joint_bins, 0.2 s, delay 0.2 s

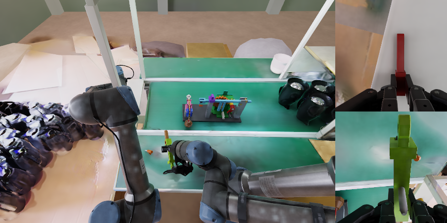R joints -16 -56 -152 -34 68 -121, 310 6 174, 48 33 -81, -23 94 25, 19. L joints -72 -134 -78 -51 91 3, 762 344 20, 12 4 -99, 25 -97 -1, 14. Camera -85 -1 914, 65 2 -76, 3 -100 -1

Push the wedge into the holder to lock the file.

128 128 128 128 128 128 0 128 132 130 121 128 128 0
